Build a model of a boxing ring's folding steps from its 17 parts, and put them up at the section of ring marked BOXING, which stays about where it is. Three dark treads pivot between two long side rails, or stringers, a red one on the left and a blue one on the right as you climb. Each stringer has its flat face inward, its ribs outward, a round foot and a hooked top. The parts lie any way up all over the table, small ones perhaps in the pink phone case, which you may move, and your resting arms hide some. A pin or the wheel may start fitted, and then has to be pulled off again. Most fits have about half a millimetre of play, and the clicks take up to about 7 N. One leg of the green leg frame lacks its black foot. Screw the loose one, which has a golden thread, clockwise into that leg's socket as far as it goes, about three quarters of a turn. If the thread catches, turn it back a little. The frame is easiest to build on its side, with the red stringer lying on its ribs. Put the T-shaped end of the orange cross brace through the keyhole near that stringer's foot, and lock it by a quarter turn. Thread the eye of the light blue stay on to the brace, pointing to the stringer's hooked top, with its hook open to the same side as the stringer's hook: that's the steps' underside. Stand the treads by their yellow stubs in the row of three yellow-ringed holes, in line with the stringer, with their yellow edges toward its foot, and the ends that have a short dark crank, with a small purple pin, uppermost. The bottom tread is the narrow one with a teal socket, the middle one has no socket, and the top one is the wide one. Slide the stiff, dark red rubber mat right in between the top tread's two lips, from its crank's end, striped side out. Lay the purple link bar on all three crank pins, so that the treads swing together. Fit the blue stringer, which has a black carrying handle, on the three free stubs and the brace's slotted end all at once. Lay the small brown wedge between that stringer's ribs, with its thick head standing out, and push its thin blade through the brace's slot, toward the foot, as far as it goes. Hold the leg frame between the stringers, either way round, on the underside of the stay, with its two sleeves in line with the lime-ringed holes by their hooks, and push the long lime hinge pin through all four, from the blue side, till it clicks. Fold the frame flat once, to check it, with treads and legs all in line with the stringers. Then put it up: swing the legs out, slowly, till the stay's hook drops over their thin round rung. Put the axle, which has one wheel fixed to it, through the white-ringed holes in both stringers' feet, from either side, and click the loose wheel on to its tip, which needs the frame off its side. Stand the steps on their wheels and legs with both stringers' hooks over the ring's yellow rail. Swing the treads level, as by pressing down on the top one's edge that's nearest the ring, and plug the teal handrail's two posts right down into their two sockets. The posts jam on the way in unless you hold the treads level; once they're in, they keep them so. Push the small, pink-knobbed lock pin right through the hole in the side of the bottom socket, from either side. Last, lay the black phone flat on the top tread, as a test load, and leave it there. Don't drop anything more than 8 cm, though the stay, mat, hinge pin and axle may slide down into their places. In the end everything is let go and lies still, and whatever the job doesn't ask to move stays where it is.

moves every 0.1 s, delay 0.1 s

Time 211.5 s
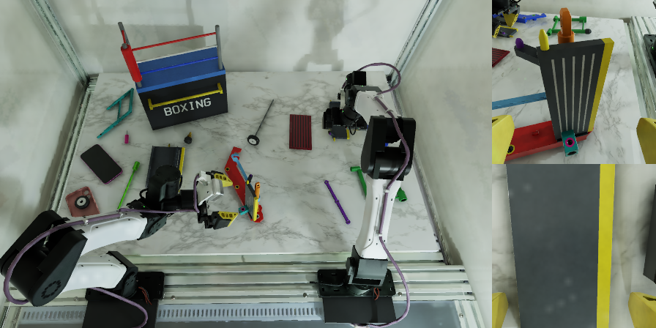C560 R582736421503596529600499495083 L494702338595527516517499401085

hold
R499500499500500501460
R499500499500500501460
R500500499500500500460
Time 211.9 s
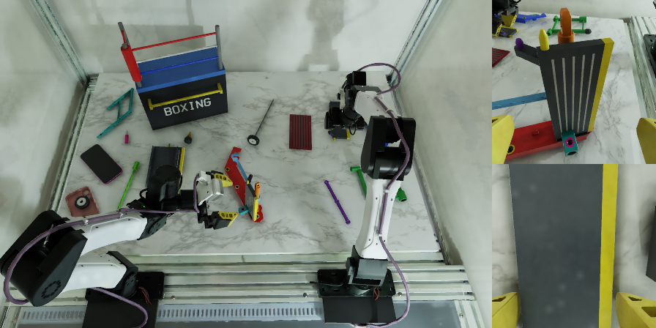C560 R582736421502596529600500495061 L494702338595527516517499401085

R501500498499500500460
R501500498499500500460
R500500498499500500460
hold
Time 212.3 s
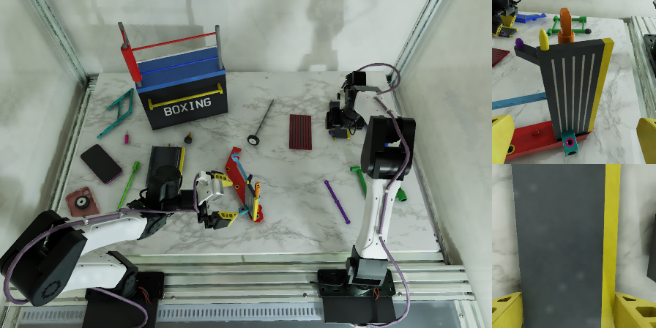C560 R582736421502596529600500495058 L494702338595527516517499401085

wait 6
L494489515512498498494
L489479529524496496494
R501488499 L483470540534494495500
R501476500 L482464542540494495500
R495458499500500502490 L481461539543494496500
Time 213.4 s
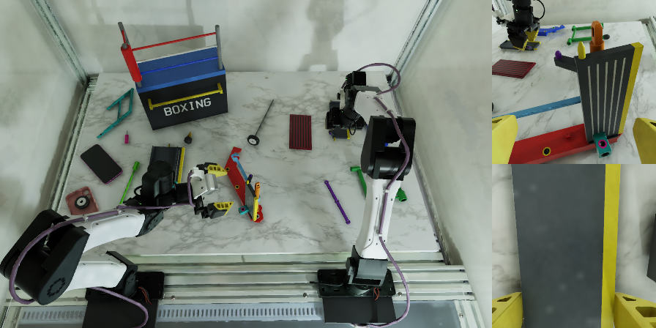C560 R582736421502596529600500495058 L489698347594521526523518404080

R491441500502501503490 L480458538545494497500
R466436501505502509490 L478458534544493499500
R443436500507503516490 L477458531543493500500
R422436495507504522490 L478461526540493502500
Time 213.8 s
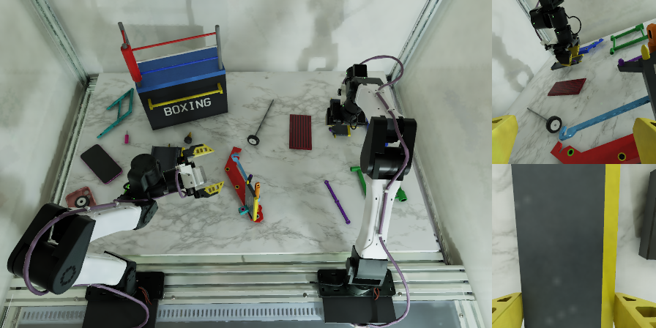C560 R578729419499597524600502493058 L482690358592506539530552420080

R414437493507504525490 L479466523537493503500
R416437489505506527490 L487475515526496502500
R420439485503507528490 L494483508516498501500
R424441478500507528490 L499489504509499500500
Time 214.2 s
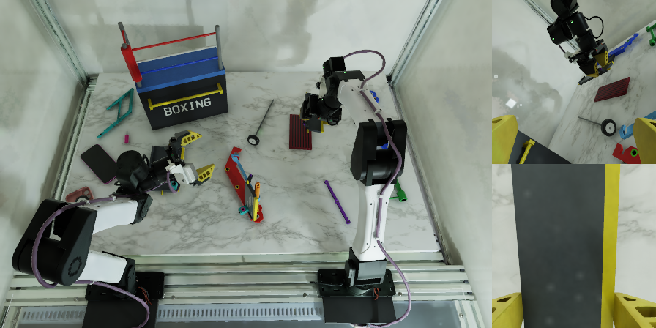C560 R556719416483595525598520492058 L476683364589496545533573441080

R424443472498506528490 L499492504505499500500
R426444465495505528490 L499495504
R427444460493504528490 L499497504
R430444456491503527490 L499497504
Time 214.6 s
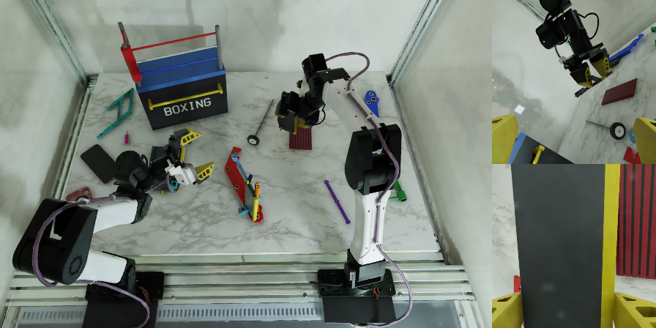C560 R530707406461589521589543484058 L476681364589493544533578446080

R433443453489503527490 L499498504
R437442448487502526490 L499500503
R440441444485501526490 L499501502
R447442443484500524490 L499502501
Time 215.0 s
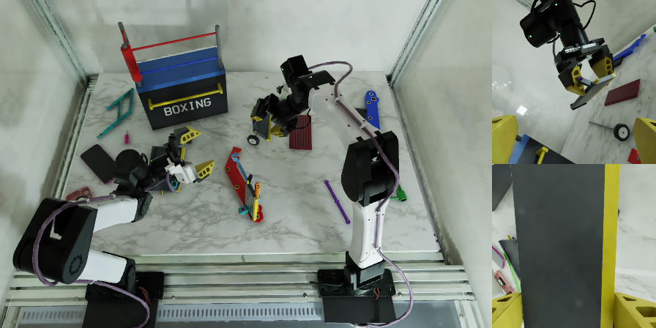C560 R509697393443582511578558475058 L476680364589492544533578447080

R452443442483499522490
R460446444483498520490
R466449446483497518490
R470451446484497517490
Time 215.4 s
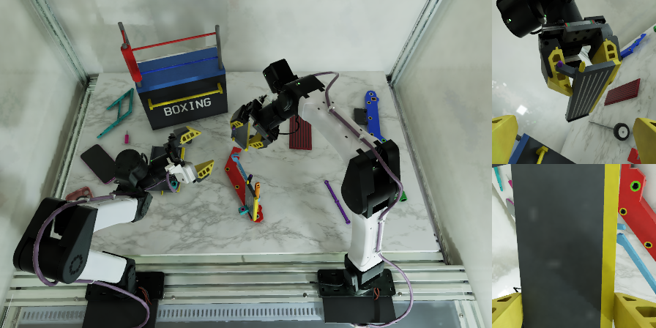C560 R496687379432573499569564465058 L476680365589492545533578447080

R471451446484497517490
R480458460489497514490
R488464477495498512490
R495471491500499509490
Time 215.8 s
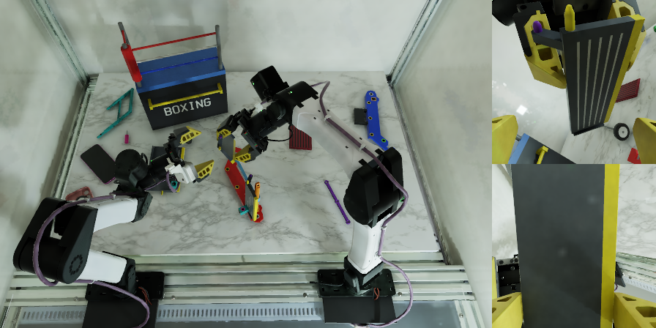C560 R487680364425565485564562455058 L476680365589492545533578447080

R498474495502499508490
R498475496503499508490
R498475496504499508490
R498477497504499507490
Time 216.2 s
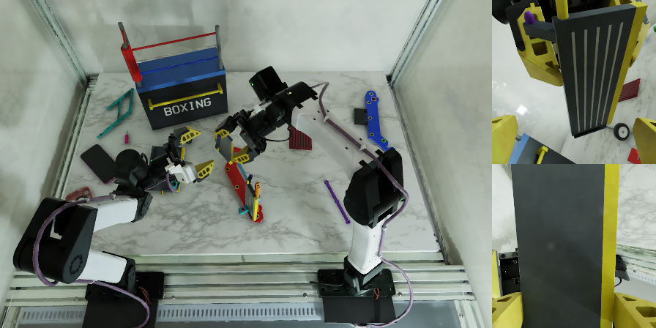C560 R486678362424562482562562452058 L476680365589492545533578447080

R499482498504499506490
R498491501503499504490
R498498503
R499502504
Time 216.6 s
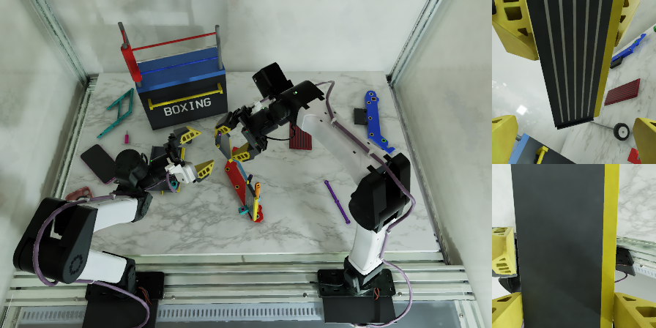C560 R486672360421558483559567455058 L476680365589492545533578447080

R499503503
R500503503
R500504502
R500504502
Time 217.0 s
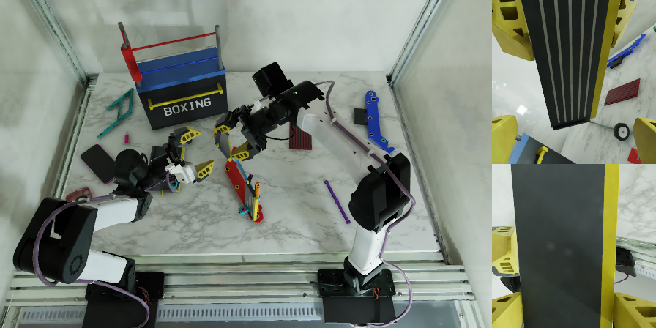C560 R485672361420558484558568456058 L476680365589492545533578447080

R500504502
R500504502
R500504502
R500504501
R500504501 L508497504500500501500
R500504501 L514495507500501502500
R500504501 L515492509
R500503501 L517491511
R500503501 L515495511
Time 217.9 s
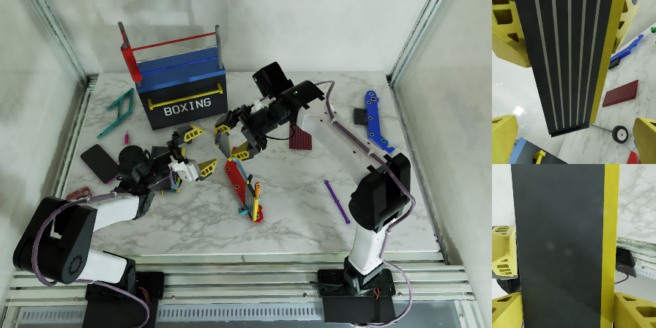C560 R485672361420558484558568456058 L479679366590494543532578446080

R500503501 L515498511
R500502501 L512497510
L511496509
L511495509
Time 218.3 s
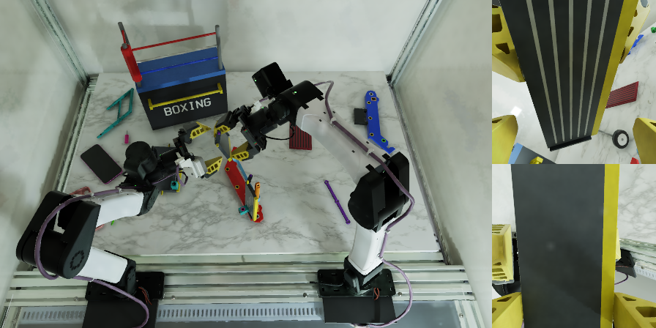C560 R485673361420558483558568455058 L482679367590495543531577445080

L512495509
L512494509
L510494508
L508495506
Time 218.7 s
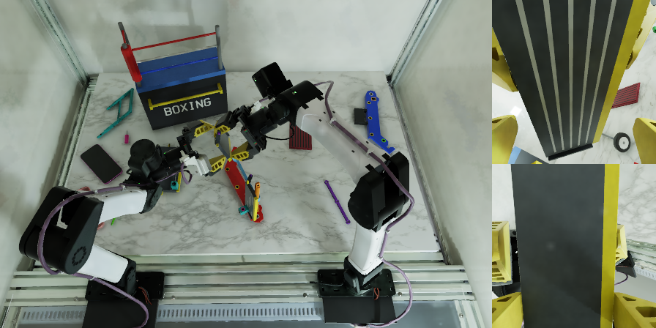C560 R485673361420558483558568455058 L485679369590495543531577445080

L506495505
L505495505
L505495505
L505495504
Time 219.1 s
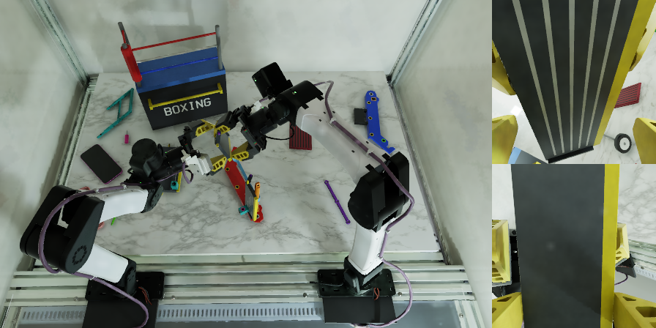C560 R485673361420558483559568455058 L485679369590495544531578445080

L504496503
L502497502
L501498501
hold
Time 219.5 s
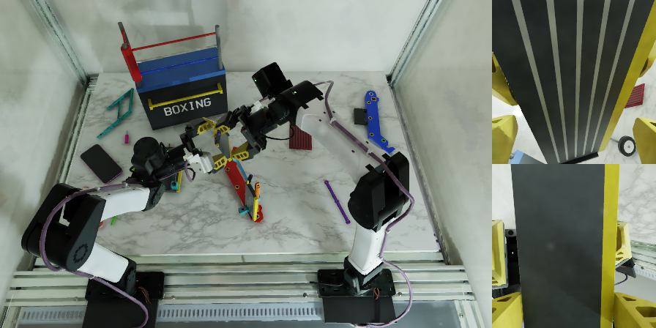C560 R485673361420558483559568455058 L486678370590495544531578446080

hold
hold
L500500500500500500460
L500500500500500500460
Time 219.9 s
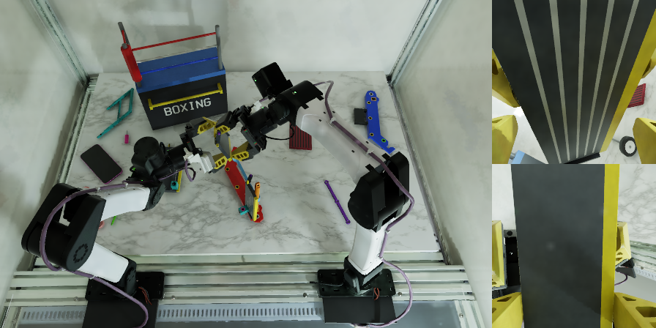C560 R485673361420558484559568455058 L486678370589495544531578446070

L500500500500500500460
R497495500 L500497498501501499460
R495493500501499504490 L501497497501501499465
R492489501502499506490 L502496495501502498479
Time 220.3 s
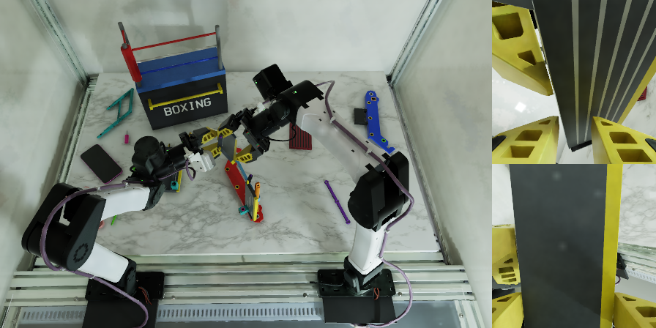C560 R488676361424563484562563453058 L485679372588495548533579448011

R490489501503498507490 L506501491499505499500
R494493497501498504490 L505501492499505499500
R497497494 L503500494499504500500
R499499493 L502500495
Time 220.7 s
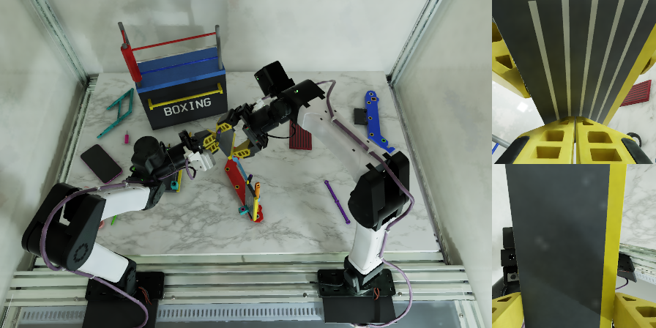C560 R486673363420559486558568455058 L485678372588495548533578448000

R499499494 L502500495
R499499494 L502500495
R499499494 L502500496
R499499494 L502500496
R499500494 L502500496
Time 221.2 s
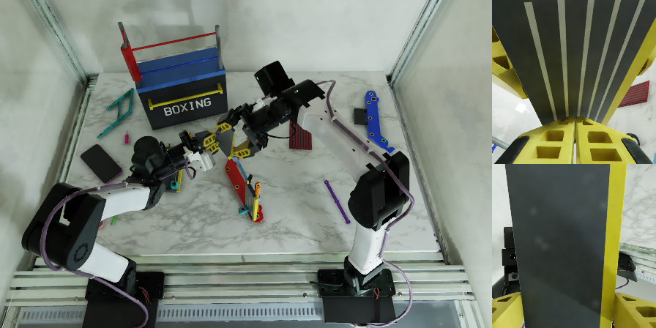C560 R486673363420559486558568455058 L486678372588495547533578447000

R499499494 L501500496
R499500494 L501500496
R499500494 L501500497
R499500494 L501500497
R499500494 L501499498
R499500494 L501499498
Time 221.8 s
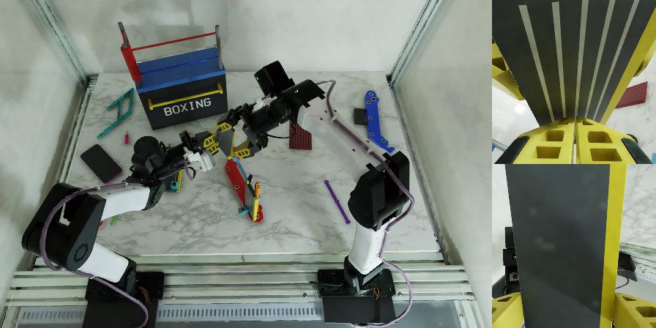C560 R486673363420558486558568455058 L486678371589495546532578446000

R499500494 L500499498
R499500494
R499500494
R499500494 L500499499501500500540
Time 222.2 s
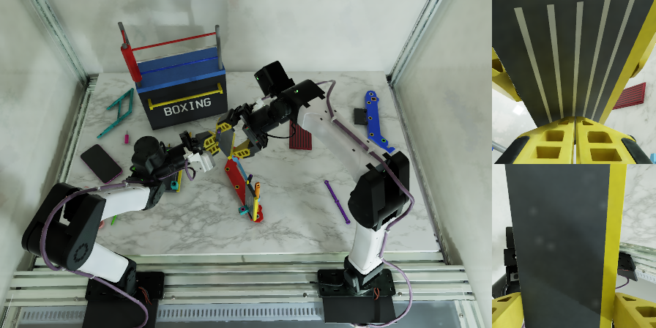C560 R486673363420558486558568455058 L486678371589495545532578446000

R500500495 L500499500501499500540
R500502494 L499496502502498499540
R502505492496499497490 L497490507504496498540
R502506491496499496490 L497489508504495498533
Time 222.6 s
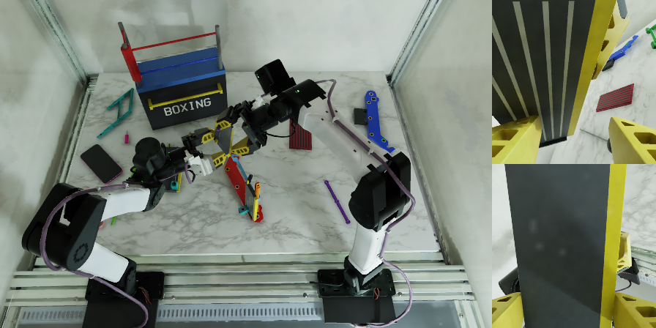C560 R485671365418556488555572458058 L487681368591498541528576442056

R503509489494499495490 L496487510505494497514
R504513488492499495490 L495486511506493497500
R504513487492499495490 L495486511506493497500
R504513487492499494490 L495486511506493497500
R504513487492499494490 L488486508506493497500
R504513487492499494490 L481487504506493497500
R504513487492499494490 L481488504505494498500
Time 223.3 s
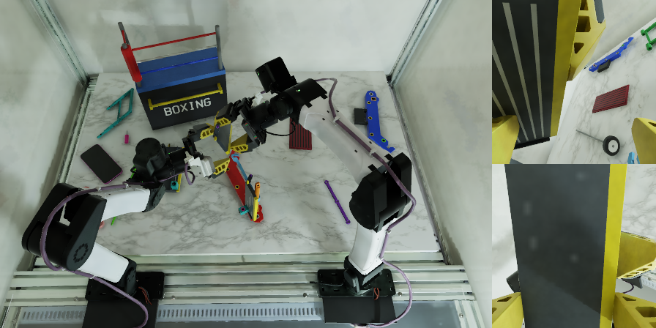C560 R485670365417555490554573459057 L487682367592498540527576441078

R505513489492499494490 L478488501505494498500
R507513492493500494490 L478491500504495498500
R507512495494501495490 L479495497503496499500
R506510500497501496490 L484500498
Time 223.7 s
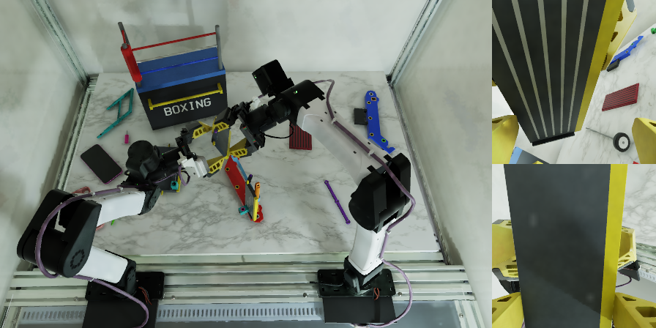C560 R484670362418556485556571458058 L483679367590495543530578445079

R506507509500503498490 L485510498496498501500
R505504512502503499490 L485517498493498502500
R503502511503502500490 L483519498492498503500
R503501510503502500490 L483518497492498502500
